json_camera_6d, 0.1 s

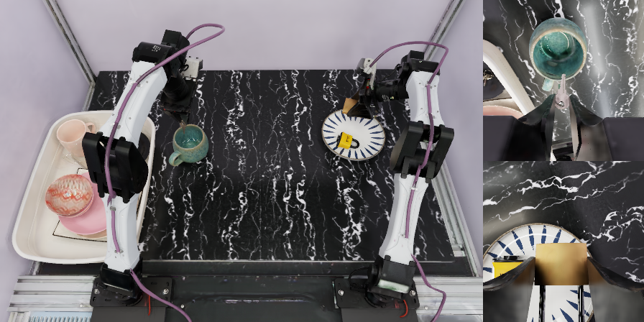R 342 -173 1101, -79 3 61, 34 -81 48, 57. L -159 -119 977, 13 27 95, 96 22 -19, 19. Camera 962, -2 -51 -86
{"right": {"position": [0.342, -0.173, 1.101], "rotation": [-0.516, -0.581, -0.629, 0.336, -0.813, 0.475], "gripper": 0.057}, "left": {"position": [-0.159, -0.119, 0.977], "rotation": [0.260, -0.939, 0.225, 0.956, 0.218, -0.194], "gripper": 0.019}}

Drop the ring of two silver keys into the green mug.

{"right": {"position": [0.344, -0.163, 1.105], "rotation": [-0.455, -0.634, -0.625, 0.341, -0.773, 0.536], "gripper": 0.017}, "left": {"position": [-0.164, -0.112, 0.993], "rotation": [0.246, -0.935, 0.256, 0.966, 0.214, -0.147], "gripper": 0.000}}
